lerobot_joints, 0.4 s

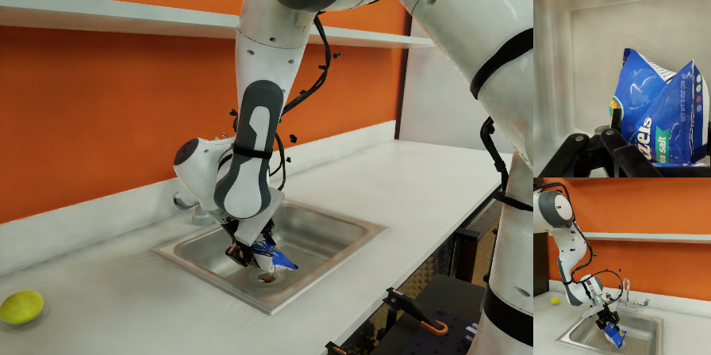R joints 8 43 -13 -113 -45 142 34, 552 -151 76, -10 -56 -82, -2 82 -56, 63. Camera -19 498 526, 63 -72 -29, -75 -66 0
{"j1.pos": 7.6, "j2.pos": 43.2, "j3.pos": -13.4, "j4.pos": -112.9, "j5.pos": -44.5, "j6.pos": 142.2, "j7.pos": 34.2, "grip.pos": 72}

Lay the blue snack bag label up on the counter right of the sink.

{"j1.pos": 7.6, "j2.pos": 39.3, "j3.pos": -13.2, "j4.pos": -116.1, "j5.pos": -44.2, "j6.pos": 141.0, "j7.pos": 32.7, "grip.pos": 71}
